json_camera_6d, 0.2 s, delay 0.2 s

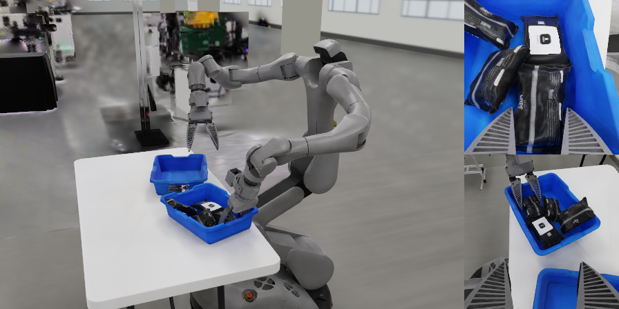R -117 -26 1827, 11 97 -24, -98 7 -18, 106. L -6 248 1614, -28 70 66, 80 -21 56, 76. Base. Camera 808, 0 -94 -34
{"right": {"position": [-0.117, -0.026, 1.827], "rotation": [0.156, -0.253, -0.955, -0.982, 0.067, -0.178], "gripper": 0.106}, "left": {"position": [-0.006, 0.248, 1.614], "rotation": [-0.528, -0.688, 0.498, 0.800, -0.206, 0.563], "gripper": 0.076}, "base": [0.000, 0.000, 0.000]}

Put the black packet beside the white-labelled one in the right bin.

{"right": {"position": [-0.118, -0.027, 1.827], "rotation": [0.155, -0.253, -0.955, -0.982, 0.067, -0.177], "gripper": 0.105}, "left": {"position": [-0.006, 0.246, 1.612], "rotation": [-0.524, -0.689, 0.501, 0.802, -0.202, 0.562], "gripper": 0.064}, "base": [0.000, 0.000, 0.000]}
